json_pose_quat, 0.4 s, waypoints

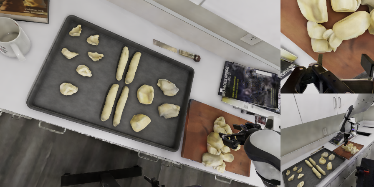R 414 -381 112, 24 -5 -97, -39 91 -14, 71. Camera 449 200 724, 19 -32 -93, -7 -95 32
{"arm": {"position": [0.414, -0.381, 0.112], "rotation": [0.111, -0.209, 0.970, -0.049], "gripper": 0.071}}

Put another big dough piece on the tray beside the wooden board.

{"arm": {"position": [0.354, -0.475, 0.117], "rotation": [0.108, -0.254, 0.961, -0.029], "gripper": 0.070}}
